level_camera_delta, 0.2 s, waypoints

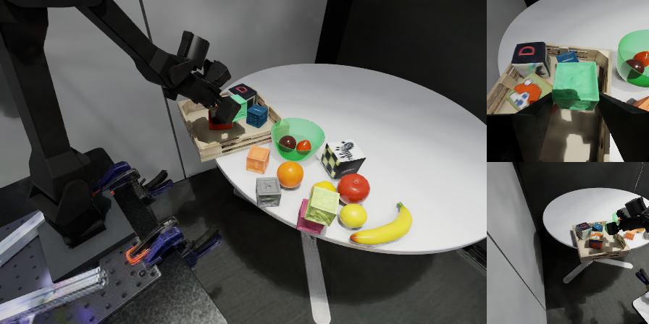R -45 370 611, 53 66 53, 63 11 -77, 52. Camera 501, 0 70 71, 100 0 0

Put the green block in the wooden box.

R500515501500505500495
